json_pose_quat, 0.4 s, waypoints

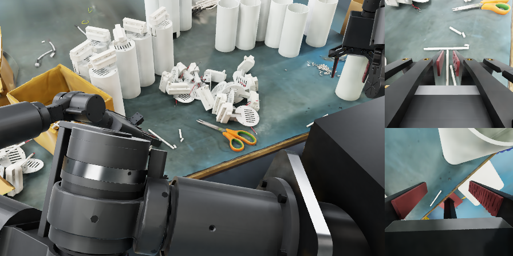R 444 -440 119, -4 0 -100, -69 -72 3, 86. L 534 202 22, 21 -60 -77, -95 -33 0, 21. Camera -212 421 817, 65 -30 -69, -42 -91 0
{"right": {"position": [0.444, -0.440, 0.119], "rotation": [0.008, 0.928, -0.371, -0.018], "gripper": 0.086}, "left": {"position": [0.534, 0.202, 0.022], "rotation": [0.196, 0.766, -0.546, 0.277], "gripper": 0.021}}

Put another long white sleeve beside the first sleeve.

{"right": {"position": [0.445, -0.440, 0.119]}, "left": {"position": [0.535, 0.201, 0.018], "rotation": [0.196, 0.766, -0.547, 0.277], "gripper": 0.022}}
